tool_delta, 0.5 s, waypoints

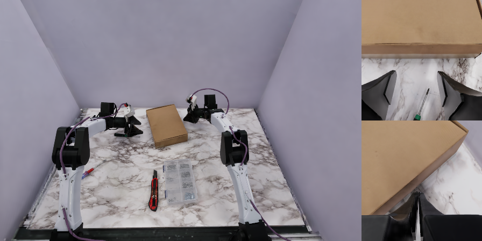R 42 754 759, -83 40 38, 41 -3 91, 0. L -214 748 677, 90 31 29, 31 0 -95, 60. Camera 816, 1 71 70, 100 -2 0

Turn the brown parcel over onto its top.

R471475540502497505500 L480504510500498497501
